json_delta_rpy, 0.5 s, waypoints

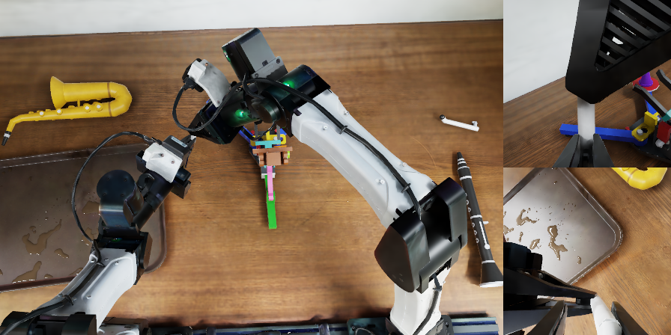R 367 116 228, 10 72 -69, 81 -46 -36, 29. L 353 139 186, 83 -53 -16, -55 -82 -13, 9. Camera 27 35 890, 36 -1 -93, -4 -100 0

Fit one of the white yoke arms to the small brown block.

{"right": {"position": {"x": 2.4, "y": 1.0, "z": -11.6}, "rotation": {"roll": -1.1, "pitch": 1.0, "yaw": -0.5}, "grip": 0.30}, "left": {"position": {"x": -0.1, "y": -0.1, "z": 0.0}, "grip": 0.00}}
